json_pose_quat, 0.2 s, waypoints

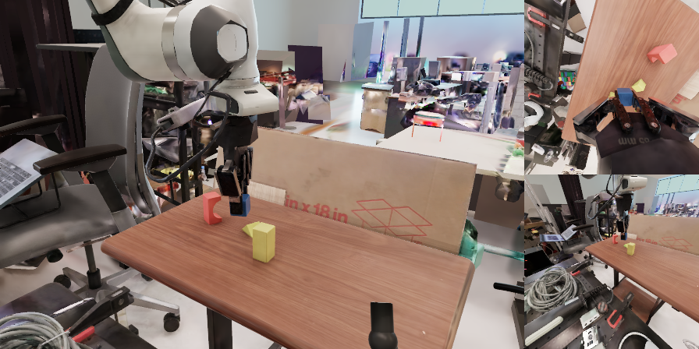R 552 83 91, 2 -2 -100, 91 42 1, 30. Camera 91 -318 369, 75 57 -34, 61 -80 0
{"arm": {"position": [0.552, 0.083, 0.091], "rotation": [0.015, 0.539, 0.842, -0.004], "gripper": 0.030}}

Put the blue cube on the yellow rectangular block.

{"arm": {"position": [0.549, 0.053, 0.106], "rotation": [-0.001, 0.597, 0.802, -0.002], "gripper": 0.000}}
